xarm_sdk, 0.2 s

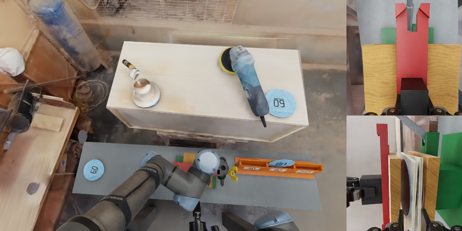R 210 6 812, 98 7 -18, -18 -1 -98, 26. L 324 0 876, 0 0 -100, -100 6 0, 32. Camera 252 84 1770, 35 5 -94, 6 -100 -3
right.set_servo_cartesian([209.5, 5.7, 812.2, -100.2, 0.0, -86.1])
right.set_gripper_position(252)
left.set_servo_cartesian([323.7, -0.5, 876.0, 179.8, 0.1, -93.6])
left.set_gripper_position(306)

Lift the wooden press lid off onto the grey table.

right.set_servo_cartesian([209.5, 5.6, 812.5, -100.2, 0.0, -86.1])
right.set_gripper_position(253)
left.set_servo_cartesian([325.5, -1.3, 882.0, 180.0, -0.1, -93.6])
left.set_gripper_position(0)
